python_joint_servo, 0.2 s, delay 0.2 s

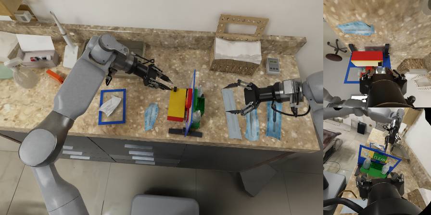R joints -102 -40 72 69 76 13 -78, 543 -186 159, 12 78 -62, 93 14 35, 85. L joints -51 -61 75 -50 109 -16 -82, 607 23 134, -4 -80 -59, 100 -5 0, 31. Camera 176 24 821, 43 3 -90, 8 -100 0
right.servo_j([-1.786, -0.703, 1.263, 1.211, 1.333, 0.227, -1.368])
right.gripper.move(0.085)
left.servo_j([-0.891, -1.064, 1.301, -0.867, 1.902, -0.288, -1.438])
left.gripper.move(0.031)

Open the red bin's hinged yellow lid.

right.servo_j([-1.733, -0.682, 1.239, 1.217, 1.167, 0.363, -1.379])
left.servo_j([-0.889, -1.079, 1.347, -0.909, 1.855, -0.272, -1.377])
left.gripper.move(0.030)
